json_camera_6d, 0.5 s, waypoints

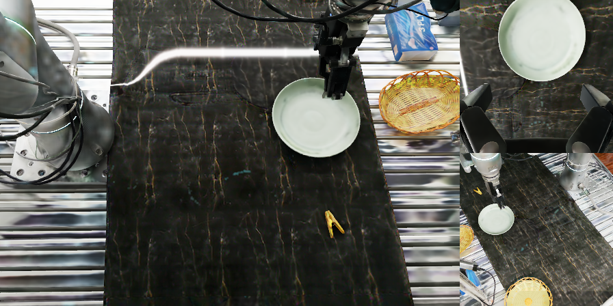R 171 -147 750, -1 34 94, 9 94 -34, 92. Camera 842, 2 -35 -94
{"arm": {"position": [0.171, -0.147, 0.750], "rotation": [0.996, -0.076, 0.041, 0.085, 0.938, -0.337], "gripper": 0.092}}

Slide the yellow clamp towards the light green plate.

{"arm": {"position": [0.178, -0.116, 0.742], "rotation": [0.969, -0.226, 0.100, 0.246, 0.926, -0.286], "gripper": 0.049}}
